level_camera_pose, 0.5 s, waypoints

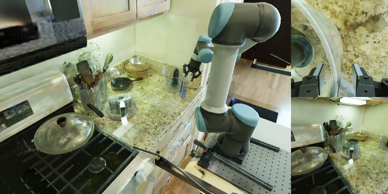R 299 644 1116, -18 98 10, 84 21 -50, 34. Camera 755, 0 59 81, 100 0 0
R575661529482598510584521450034

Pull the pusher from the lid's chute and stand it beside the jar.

R571641521483598510587519454034
